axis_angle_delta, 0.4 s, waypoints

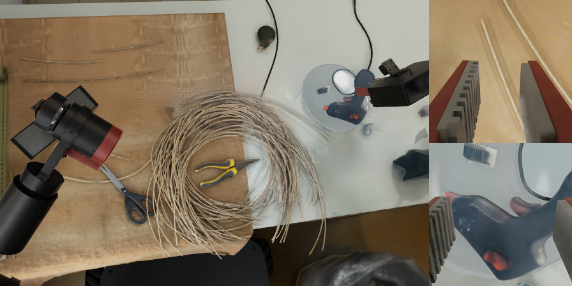R 562 -442 127, 35 13 -93, 37 -93 1, 43. L 540 255 85, 25 21 -94, 62 -78 -1, 17. Camera 292 71 792, 25 -18 -95, -14 -98 15

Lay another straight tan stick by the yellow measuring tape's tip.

right position: -0.2 0.2 -0.4; rotation: 0.00 1.00 -0.01 0.4; gripper: 4.3
left position: 2.7 -1.9 -3.7; rotation: 0.00 0.00 1.00 12.6; gripper: 1.8
